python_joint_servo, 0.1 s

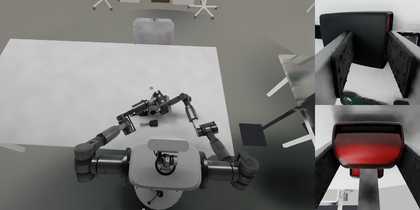R joints 151 -103 -102 -24 51 83 90, 530 83 28, -13 71 -69, -98 -19 -1, 50. L joints -133 -108 149 -60 -21 114 -67, 516 158 38, -5 31 -95, 15 -94 -31, 28. Camera -109 40 1359, 47 1 -88, 5 -100 1
right.servo_j([2.629, -1.793, -1.777, -0.424, 0.885, 1.443, 1.578])
right.gripper.move(0.050)
left.servo_j([-2.317, -1.884, 2.602, -1.056, -0.364, 1.989, -1.178])
left.gripper.move(0.028)

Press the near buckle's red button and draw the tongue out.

right.servo_j([2.633, -1.788, -1.799, -0.429, 0.899, 1.438, 1.591])
right.gripper.move(0.038)
left.servo_j([-2.315, -1.884, 2.602, -1.059, -0.362, 1.989, -1.178])
left.gripper.move(0.025)
